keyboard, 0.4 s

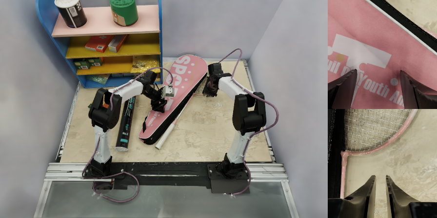R 248 890 595, 2 90 44, 93 14 -33, 13. L -3 900 520, 72 69 -8, 0 -11 -99, 60. Camera 954, 0 87 49, 100 0 0

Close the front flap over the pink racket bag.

R> d24 f4 w48 L> d10 f14 s8
